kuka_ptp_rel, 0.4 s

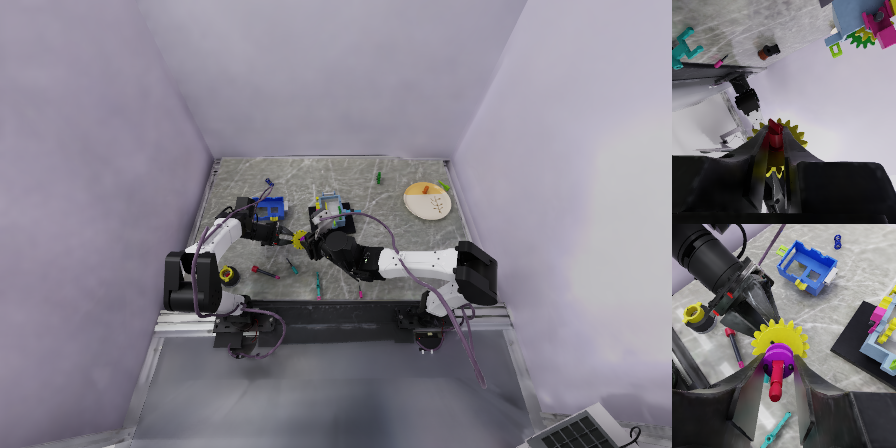R joints 70 84 51 16 23 14, 203 95 202, 66 70 -27, 70 -71 -13, 29. L joints -4 80 47 -42 53 -77, 231 135 155, 10 -81 -58, 89 -19 42, 13. Camera -196 22 937, 53 -3 -85, -2 -100 2

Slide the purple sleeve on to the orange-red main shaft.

R: PTP_REL {A1 -0.03, A2 0.11, A3 -0.22, A4 0.21, A5 0.48, A6 0.16}
R: GRIP(42.7)
L: PTP_REL {A1 -0.22, A2 0.13, A3 0.19, A4 -0.30, A5 0.20, A6 0.48}
L: GRIP(0.0)
